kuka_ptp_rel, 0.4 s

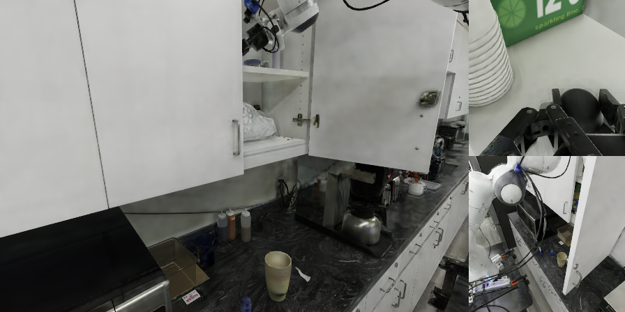R joints -15 37 7 -56 52 114 102, 841 17 827, 51 68 -53, 80 -60 0, 45. Camera 147 513 685, 77 -59 -23, -61 -79 -2

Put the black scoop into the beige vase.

PTP_REL {A1 0.09, A2 -0.09, A3 -0.07, A4 -0.02, A5 -0.30, A6 0.05, A7 0.21}
GRIP(4.8)
